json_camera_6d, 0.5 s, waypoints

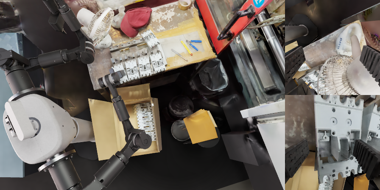R -166 -130 1293, 16 -23 96, 89 -39 -24, 67. L -458 -412 1157, 0 22 98, 18 -96 21, 80. Camera 1342, 0 -20 -98
{"right": {"position": [-0.166, -0.130, 1.293], "rotation": [-0.428, -0.893, -0.142, 0.889, -0.387, -0.243], "gripper": 0.067}, "left": {"position": [-0.458, -0.412, 1.157], "rotation": [-0.983, -0.176, 0.041, 0.181, -0.960, 0.215], "gripper": 0.080}}

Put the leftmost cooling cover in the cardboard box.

{"right": {"position": [-0.166, -0.128, 1.301], "rotation": [-0.427, -0.893, -0.141, 0.890, -0.387, -0.241], "gripper": 0.066}, "left": {"position": [-0.458, -0.412, 1.156], "rotation": [-0.984, -0.175, 0.040, 0.180, -0.960, 0.216], "gripper": 0.080}}
